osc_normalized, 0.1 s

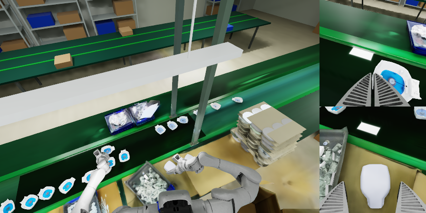R 379 -64 66, 34 35 -87, 69 -72 -2, 119. L 563 546 48, 66 36 -66, 58 -81 13, 3. Camera -113 58 1300, 69 -5 -72, -9 -100 -2

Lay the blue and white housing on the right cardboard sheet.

[0.010, -0.007, 0.030, -0.002, -0.007, 0.000, -1.00, 0.000, -0.001, 0.014, 0.002, -0.001, -0.003, 1.00]
